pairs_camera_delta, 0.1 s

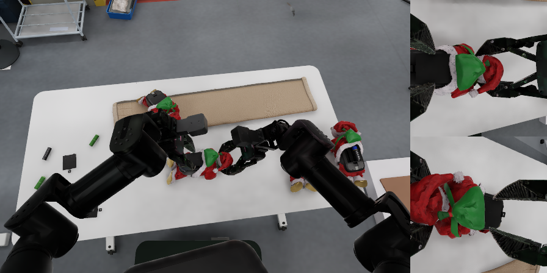R 55 92 905, -64 41 65, -17 -90 40, 47. L -40 72 860, 40 42 82, 4 88 -47, 46. Camera 922, 1 -41 -91

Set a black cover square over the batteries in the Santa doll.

R: grip=-44 | L: position x=+1 y=+1 z=+1 rotation rx=-0.5 ry=+0.3 rz=+0.4 grip=+15
